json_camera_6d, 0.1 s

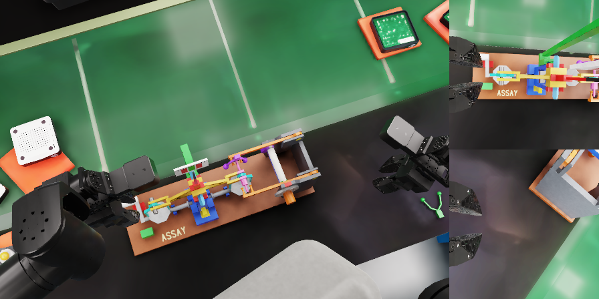R 354 61 1081, -26 16 95, 54 -79 28, 27. L -186 118 967, 24 20 95, 34 90 -28, 21. Camera 1142, 0 -29 -96
{"right": {"position": [0.354, 0.061, 1.081], "rotation": [-0.800, -0.588, -0.117, 0.541, -0.793, 0.280], "gripper": 0.027}, "left": {"position": [-0.186, 0.118, 0.967], "rotation": [0.909, -0.390, -0.148, 0.341, 0.898, -0.277], "gripper": 0.021}}

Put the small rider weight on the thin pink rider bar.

{"right": {"position": [0.415, 0.087, 1.100], "rotation": [-0.655, -0.755, 0.027, 0.736, -0.629, 0.249], "gripper": 0.028}, "left": {"position": [-0.186, 0.118, 0.967], "rotation": [0.909, -0.390, -0.147, 0.340, 0.899, -0.277], "gripper": 0.022}}
